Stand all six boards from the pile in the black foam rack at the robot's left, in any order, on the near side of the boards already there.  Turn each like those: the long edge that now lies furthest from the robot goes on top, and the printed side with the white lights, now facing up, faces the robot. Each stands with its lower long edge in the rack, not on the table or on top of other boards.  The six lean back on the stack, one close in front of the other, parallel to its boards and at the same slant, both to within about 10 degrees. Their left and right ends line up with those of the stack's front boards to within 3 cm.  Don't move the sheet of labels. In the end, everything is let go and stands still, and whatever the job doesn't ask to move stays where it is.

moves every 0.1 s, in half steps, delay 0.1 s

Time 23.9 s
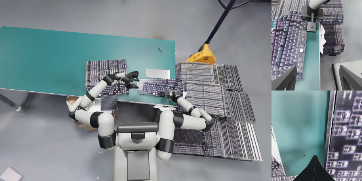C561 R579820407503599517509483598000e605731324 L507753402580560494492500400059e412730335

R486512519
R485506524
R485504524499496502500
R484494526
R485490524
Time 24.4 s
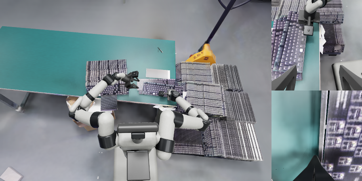C561 R577822411502599516508483598000e602736326 L507753402580560494492500400059e412730335

R485486524502496501500
R486484522502494501500
R488488523501494503500
R487492525
R486498527500494500500
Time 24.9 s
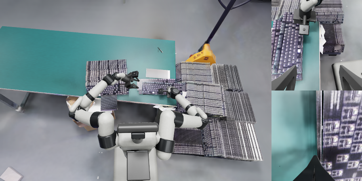C561 R576819417502598517505483598000e601736329 L507753402580560494492500400059e412730335

R484502526499492502500
R484504526499494502500
R484502526499496502500
R482500526499494502500
R483500527501494503500
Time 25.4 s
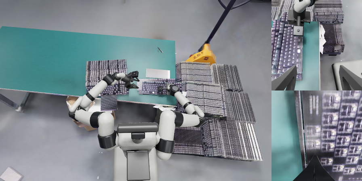C561 R575819423502599517501483599000e597738333 L507753402580560494492500400059e412730335

R484502518
R487502511499496502500
R489492498
R494480491499500502500
R492460498
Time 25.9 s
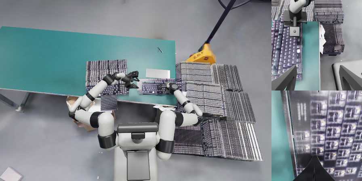C561 R572817427500598518499482598000e595739335 L507753402580560494492500400059e412730335

R497452505498500499500
R473462533507498500500
R451478554513498501500
R427494570517498503500
R414502579518498504500
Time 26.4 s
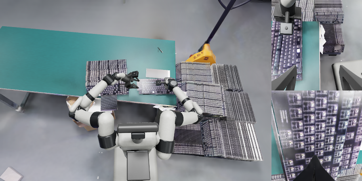C561 R568808434502597524498476597000e593737338 L507753402580560494492500400059e412730335

R413504581520498503500
R412500580521498504500
R409500580521498504500
R409502580520498503500
R427498563517496503500
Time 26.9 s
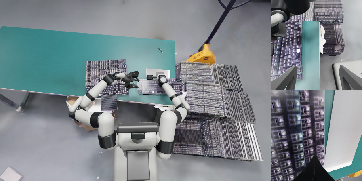C561 R551809454502592540499460592000e577744349 L507753402580560494492500400059e412730335

R440494545512496503500
R468498522506498501500
R487502506
R492500502
R495502501
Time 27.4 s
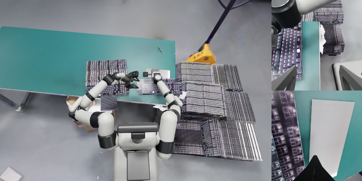C561 R542809462500589547499453589000e567745354 L507753402580560494492500400059e412730335

R495500501
R495500501
R495500501
R496500500
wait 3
R503510502502500501500
R507518504504500500500
R515536507507498500500
R519550507507498500500
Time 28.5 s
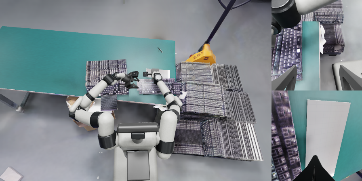C561 R543809464500587550498450587000e566745354 L507753402580560494492500400059e412730335

R517554503504498500500
R508544502
R496530502
R494524499
R498514492495500501500
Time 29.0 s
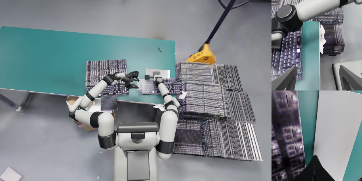C561 R547820464499585553497447585000e562747355 L507753402580560494492500400059e412730335

R503508483490500501500
R509506473484500500500
R514504469482500499500
R525506466480500497500
R525506466479502499500
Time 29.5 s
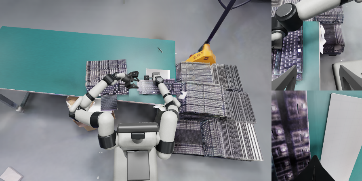C561 R546820461498589545495455589000e564747354 L507753402580560494492500400059e412730335

R524506465479502499500
R522508464479500499500
R520510468482500499500
R518510474485502498500
R513504487489502498500
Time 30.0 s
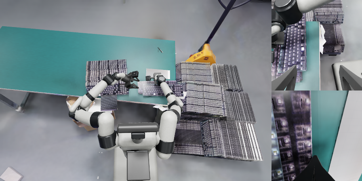C561 R548819455498594534494466594000e568745354 L507753402580560494492500400059e412730335

R509498496494502499500
R507476500
R504454500
R510446483
R522446467496504500500
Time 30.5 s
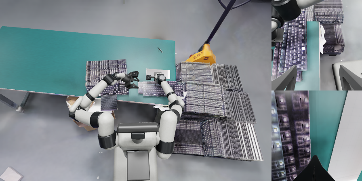C561 R549816454499595530494470595000e569743354 L507753402580560494492500400059e412730335

R543472430489506498500
R553488406489506498500
R558504390487506499500
R559508388485506498500
R554506395488506497500
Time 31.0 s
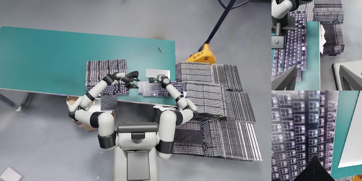C561 R554806439498596527496473596000e588739343 L507753402580560494492500400059e412730335

R549506396489506498500
R547510400489504498500
R547510400490504497500
R538508422492504498500
R529508440494504499500
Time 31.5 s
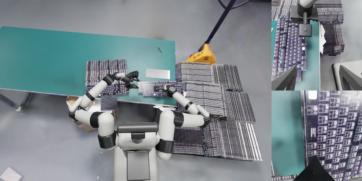C561 R565806414500598520499480598000e603729329 L507753402580560494492500400059e412730335

R517506468
R508504486
R503504495
R503504495
R501504494
R501504494
R503502495
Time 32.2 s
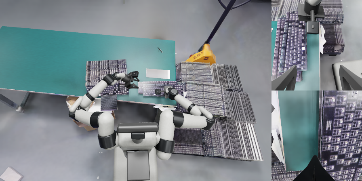C561 R567806409500598519500481598000e605726325 L507753402580560494492501400059e412730335

R504502498
hold
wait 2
R508510498
R515518498
R531534495
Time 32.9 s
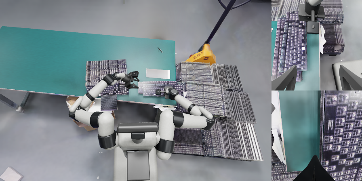C561 R568807408500598518500482598000e605726325 L507753402580560494492501400059e412730335

R539542493
R538544495
R533544496
R515534507
R502528513
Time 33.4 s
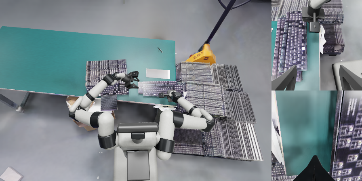C561 R577818406501599517501483599000e606729323 L507753402580560494492501400059e412730335

R485512524502496501500
R485504528
R486498531500496500500
R486494534
R484490537502494501500
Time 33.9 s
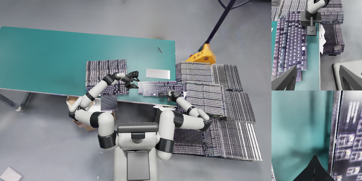C561 R576822410501599516500484599000e603734326 L507753402580560494492501400059e412730335

R484490535502494501500
R484490535502494501500
R484490535502494501500
R486490534
R486492531503494499500
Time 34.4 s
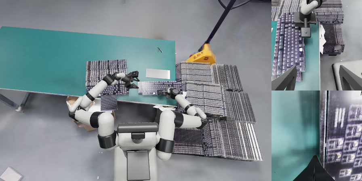C561 R573822417500599516497484599000e600737329 L507753402580560494492501400059e412730335

R490488520
R492484509
R497468505
R497450505
R494448534505500499500
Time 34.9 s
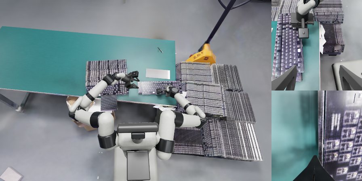C561 R571818419499598517494483598000e599738331 L507753402580560494492501400059e412730335

R489456561512500500500
R473474591520500503500
R459488606524498503500
R450496617527498502500
R444496618528496503500
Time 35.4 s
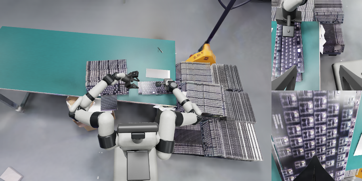C561 R569812434500596528496472596000e594739337 L507753402580560494492501400059e412730335

R448494613528496503500
R451496604527498502500
R462516566515498502500
R470532533508496502500
R484538514
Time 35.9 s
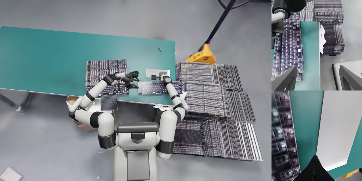C561 R561815459499588548495452588000e575746349 L507753402580560494492501400059e412730335

R492538505
R490528501497498501500
R488522497
R490512494496498500500
R492508490493498500500
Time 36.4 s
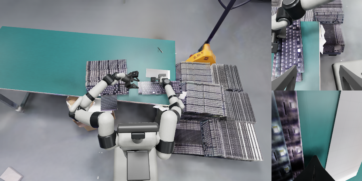C561 R560823459498588547496453588000e569747352 L507753402580560494492501400059e412730335

R494508487491498499500
R493510484489500498500
R492510486491500499500
R492512486491498499500
R493510489493498500500
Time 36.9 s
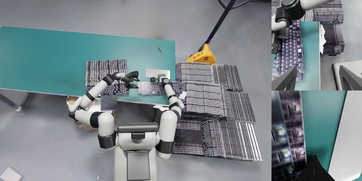C561 R559824458499590543495457590000e569747352 L507753402580560494492501400059e412730335

R496510491
R496510491
R498510492
R498510492
R498510492
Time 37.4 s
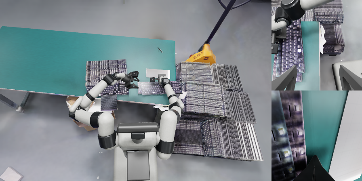C561 R559824458499591542495458591000e569747352 L507753402580560494492501400059e412730335

R498510492
R498510492
R498508492
R497508493
R497508493
R499508495
R499508495
R499508495
R499508495
R499508495
R499508495
R499508495
R498510492
R498514487496500500500
R499520483493500500500
R498524476490500501500
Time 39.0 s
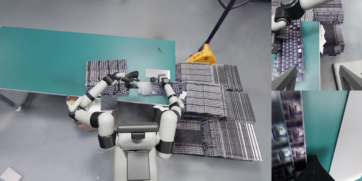C561 R559824457499591541495459591000e569747352 L507753402580560494492501400059e412730335

R499530471488500500500
R497536466486500501500
R497538463486500501500
R499540460484500500500
R496540456484498500500
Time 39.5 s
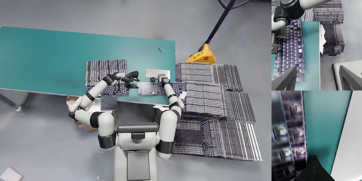C561 R559824456499592539495461592000e569746353 L507753402580560494492501400059e412730335

R496540456483498501500
R496540456483500501500
R496540456481500500500
R500500500500500500500
R500500500500500500500
